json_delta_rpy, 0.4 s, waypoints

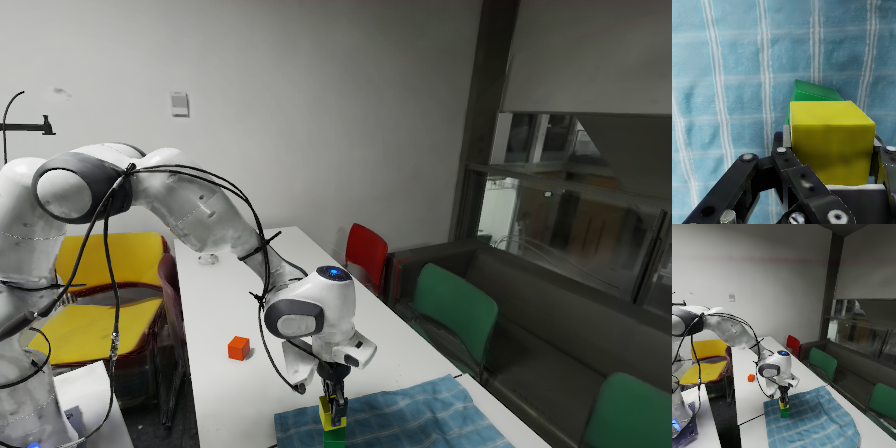R 505 -346 110, 2 -2 -100, 42 91 -1, 50. Camera 88 -798 749, 63 71 -31, 76 -65 4

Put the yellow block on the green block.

{"arm": {"position": {"x": 6.1, "y": -2.4, "z": -8.0}, "rotation": {"roll": 1.6, "pitch": 0.7, "yaw": -0.1}, "grip": 0.12}}
